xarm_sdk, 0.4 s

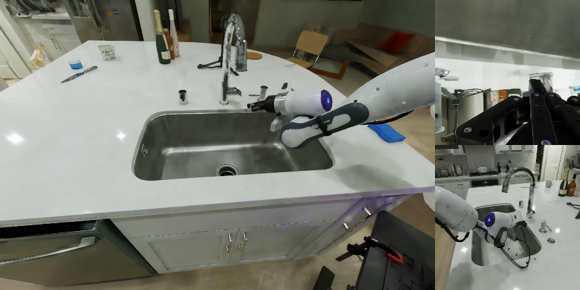R 842 -216 844, 88 -9 -47, 13 99 5, 0. Camera 445 428 1277, 49 -53 -69, -71 -70 3
arm.set_servo_cartesian([841.5, -215.7, 844.2, 174.0, 61.5, 167.3])
arm.set_gripper_position(3)

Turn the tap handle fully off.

arm.set_servo_cartesian([867.0, -209.6, 852.8, 178.9, 65.9, 174.3])
arm.set_gripper_position(4)
